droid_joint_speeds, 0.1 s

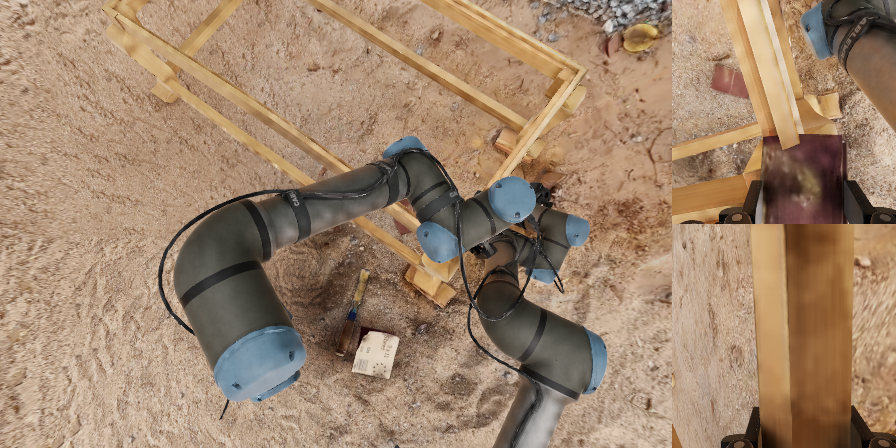R joints -66 -169 -58 -26 139 17, 737 120 122, -10 76 -64, 18 -62 -77, 53. L joints -101 -96 -107 -69 94 -7, 472 63 474, 2 6 -100, -7 -100 -6, 56. Camera 69 14 1554, 19 22 -96, 76 -65 0

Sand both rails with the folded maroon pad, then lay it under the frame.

[0.00, 0.00, 0.00, 0.00, 0.00, 0.00, 0.86, 0.05, -0.15, 0.22, -0.18, -0.02, 0.05, 0.83]
